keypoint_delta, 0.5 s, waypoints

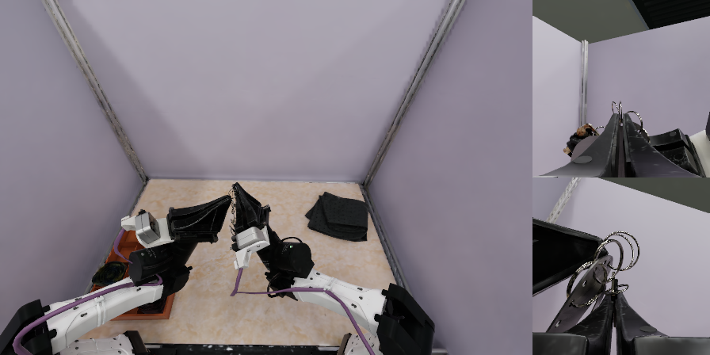R -60 384 341, -50 -74 45, 86 -45 22, 4. L -83 360 288, 49 -84 23, 42 -1 -91, 2. Camera 857, 1 71 70, 100 -2 0

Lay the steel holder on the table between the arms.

R502496499506495500498500498 L500500500498500504502500496
